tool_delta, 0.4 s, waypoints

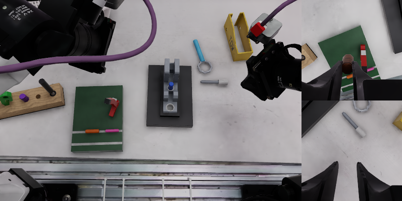R 219 539 259, -49 71 51, 72 -1 70, 26. L -114 485 277, 15 85 50, 94 4 -34, 15. Camera 690, -1 93 36, 100 1 0

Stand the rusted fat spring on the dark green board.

R500500500500500500499 L452478569487502517493
